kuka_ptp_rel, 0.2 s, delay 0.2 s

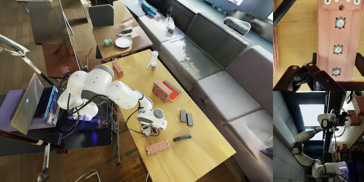R joints -28 35 7 -117 -8 151 -31, 551 -197 102, -1 1 -100, -26 96 2, 68. Camera 379 -481 1173, 6 53 -84, 100 -10 1

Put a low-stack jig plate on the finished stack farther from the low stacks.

PTP_REL {A1 0.48, A2 -0.04, A3 -0.41, A4 0.07, A5 0.23, A6 -0.08, A7 -0.11}
GRIP(72.5)
